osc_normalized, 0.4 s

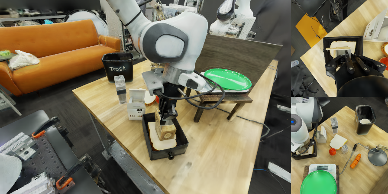R 470 -239 78, -26 1 -96, 62 77 -16, 7. Camera 197 -385 445, 59 50 -63, 65 -76 1

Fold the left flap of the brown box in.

[-0.003, -0.002, -0.002, 0.034, -0.024, -0.002, 0.84]
